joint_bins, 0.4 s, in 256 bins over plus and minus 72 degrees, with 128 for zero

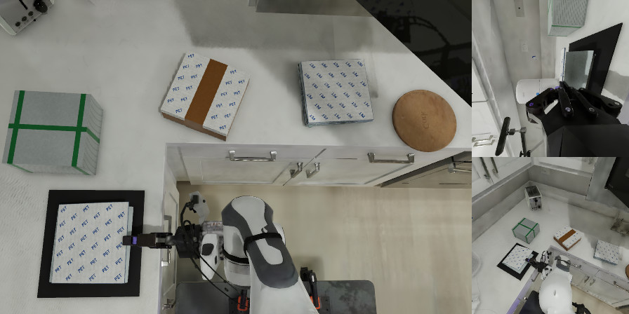R joints -5 -7 28 -159 110 105 117, 320 377 99, 3 99 -10, 0 -10 -99, 2. Camera 299 193 990, 23 -7 -97, -2 -100 6

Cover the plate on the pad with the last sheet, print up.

131 126 131 128 129 139 130 0
